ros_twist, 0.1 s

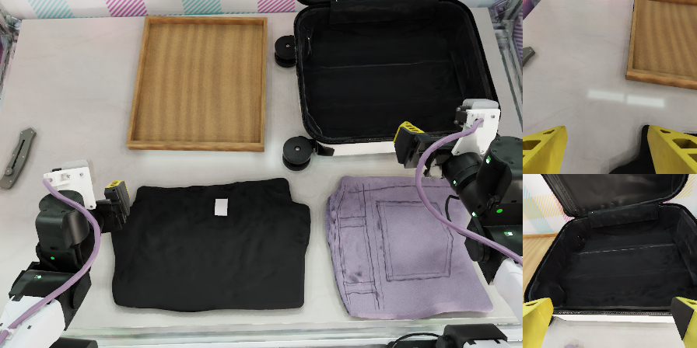R 351 -281 195, 92 15 -37, 9 -98 -16, 93. L 303 297 98, 83 8 -54, 11 -99 3, 63. Camera -7 10 870, 39 -1 -92, -3 -100 -1

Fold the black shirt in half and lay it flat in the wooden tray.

right_twist: {linear: {x: 0.000, y: 0.000, z: 0.000}, angular: {x: 0.00, y: 0.00, z: 0.00}}
right_gripper: {position: 0.093}
left_twist: {linear: {x: -0.114, y: -0.010, z: 0.013}, angular: {x: -0.02, y: 0.16, z: -0.01}}
left_gripper: {position: 0.061}
